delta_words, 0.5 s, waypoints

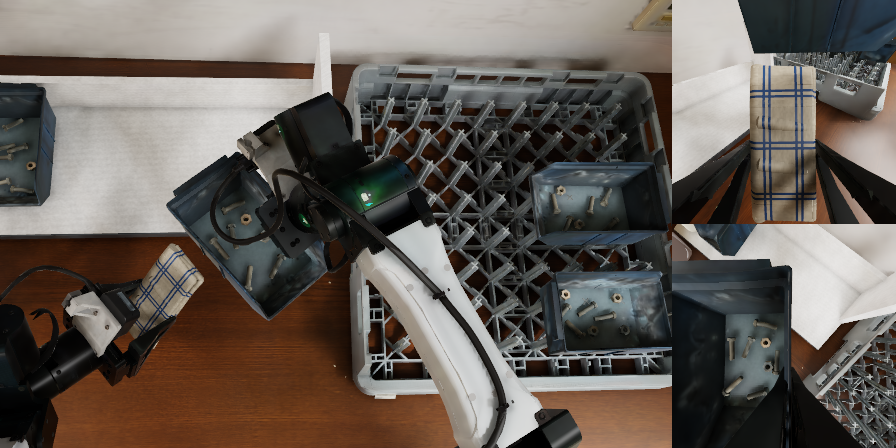R 10 715 261, -32 91 26, 74 7 67, 3. L -152 818 166, 69 36 63, 68 -2 -74, 61. Camera 953, 10 94 33, 99 -10 0

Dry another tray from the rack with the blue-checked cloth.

R right 0 close 3 L right 1 up 4 tipaway 1 close 16
